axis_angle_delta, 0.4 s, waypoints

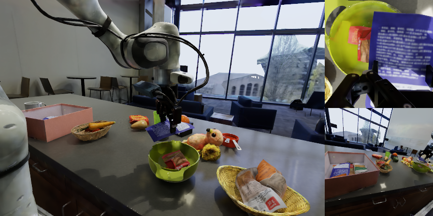R 389 -243 174, 11 -3 -99, 60 80 4, 67. Camera -127 -444 382, 89 39 -23, 41 -91 4

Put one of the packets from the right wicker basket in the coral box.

position: 1.0 17.2 0.1; rotation: -0.11 0.06 0.99 9.3; gripper: 6.6
